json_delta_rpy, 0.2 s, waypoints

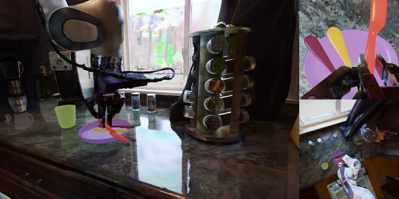R 342 -56 64, 6 18 -98, -92 39 2, 16. Camera -36 -393 252, 88 41 -23, 42 -91 -3

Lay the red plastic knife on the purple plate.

{"arm": {"position": {"x": 4.0, "y": 41.2, "z": 7.9}, "rotation": {"roll": 1.5, "pitch": -1.5, "yaw": 9.5}, "grip": 0.00}}
